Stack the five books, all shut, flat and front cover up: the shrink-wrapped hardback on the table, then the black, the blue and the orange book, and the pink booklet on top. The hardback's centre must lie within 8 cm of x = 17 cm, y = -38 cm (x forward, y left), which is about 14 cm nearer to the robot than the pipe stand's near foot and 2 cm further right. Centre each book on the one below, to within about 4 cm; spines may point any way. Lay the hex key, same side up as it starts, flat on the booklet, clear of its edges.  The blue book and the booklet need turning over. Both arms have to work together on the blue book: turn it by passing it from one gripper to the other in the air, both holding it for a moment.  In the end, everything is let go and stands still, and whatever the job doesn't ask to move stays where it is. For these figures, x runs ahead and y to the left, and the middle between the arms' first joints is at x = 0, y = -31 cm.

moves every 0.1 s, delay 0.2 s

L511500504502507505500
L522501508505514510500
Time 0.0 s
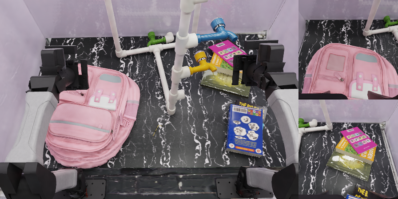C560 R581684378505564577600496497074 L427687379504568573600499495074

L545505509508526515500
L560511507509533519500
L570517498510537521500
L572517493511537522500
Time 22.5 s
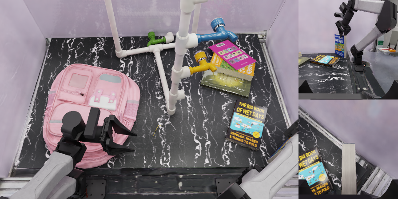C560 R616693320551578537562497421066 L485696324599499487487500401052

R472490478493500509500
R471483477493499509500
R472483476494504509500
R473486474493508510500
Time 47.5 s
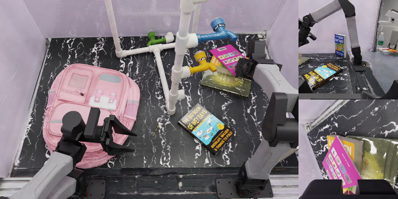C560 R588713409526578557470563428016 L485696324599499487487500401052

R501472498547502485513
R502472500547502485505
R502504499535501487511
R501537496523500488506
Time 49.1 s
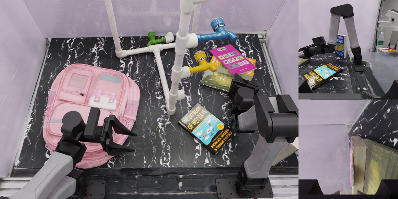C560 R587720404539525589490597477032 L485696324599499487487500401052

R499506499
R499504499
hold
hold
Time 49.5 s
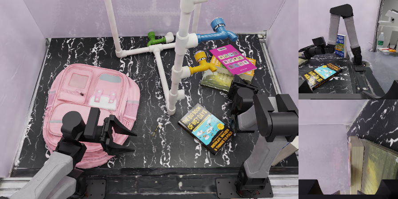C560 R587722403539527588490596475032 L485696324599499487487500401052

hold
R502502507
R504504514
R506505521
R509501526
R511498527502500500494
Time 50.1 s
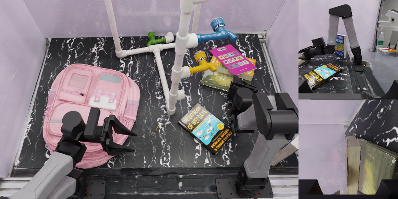C560 R587724405538528588490596473032 L485696324599499487487500401052

R511499526501500499494
R507499519
R504499511
R502499505500500500473
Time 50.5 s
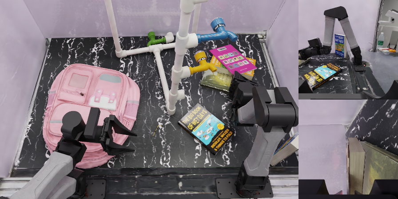C560 R590725413539527588489596475027 L485696324599499487487500401052

R502499504500500500474
R502498504500500500488
R502499504
R502499504
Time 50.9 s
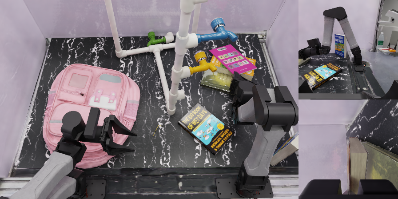C560 R590724413538527588490596475003 L485696324599499487487500401052

R502499503
R500501501
R499503500499500500498
R502495493498500500498
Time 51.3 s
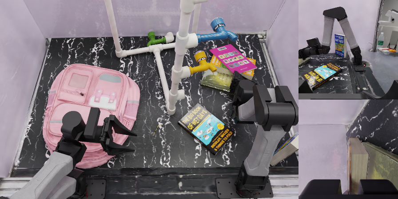C560 R591724414538527588490596475003 L485696324599499487487500401052

R505487486497499500498
R510474480498500500498
R512462476501501500498
R507467483503501500498
R502477491504500500498
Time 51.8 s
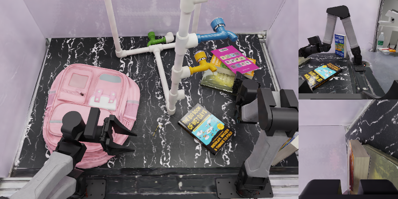C560 R594720410539530587489595472003 L485696324599499487487500401052

R497490495
R497496495
R498493496
R498491496503499500498
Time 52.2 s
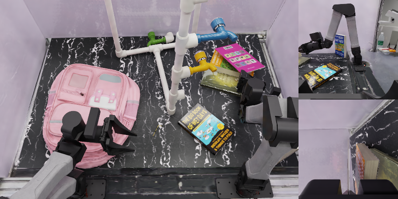C560 R595717408539530587489596472003 L485696324599499487487500401052

R499490497504500500498
R499488499504500499498
R500487501504500499498
R500489502504500499498
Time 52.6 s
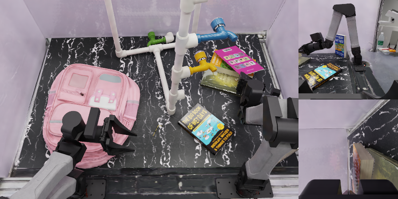C560 R594717407539531587489595471003 L485696324599499487487500401052

R500492502503500500498
R500495501
R500498501
hold
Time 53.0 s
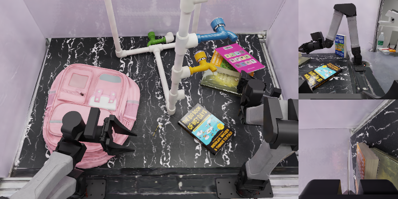C560 R594715407539528588490596474003 L485696324599499487487500401052

hold
hold
hold
hold
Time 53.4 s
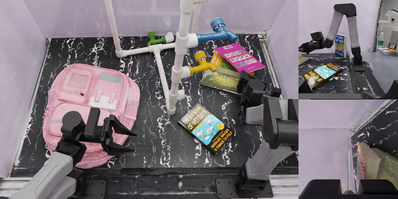C560 R594715407539527588490596475003 L485696324599499487487500401052

R493505496491494495498
R485510491482489490498
R475498481476481484498
R469487473473476480498
R467477461474473479498
R464475451475471478498
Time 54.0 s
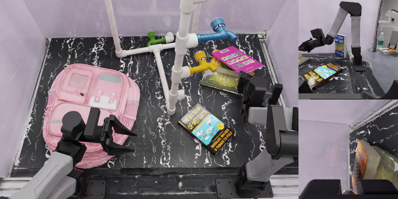C560 R590709403532534589505593463003 L485696324599499487487500401052

R464484436474470479498
R464492427474470479498
R465499418474470479498
R466502414476470479498
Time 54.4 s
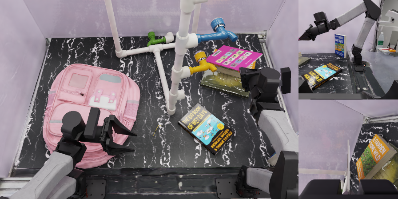C560 R582690389517537592536584460003 L485696324599499487487500401052

R467505411478468478498
R468508409480466477498
R469511412482464476498
R470512414484461475498
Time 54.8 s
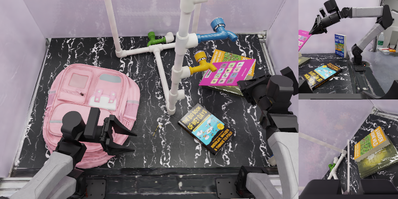C560 R573681365501543590564569466003 L485696324599499487487500401052

R473512426486460475498
R476511436489459475498
R478510446491459476498
R480509452493459476498
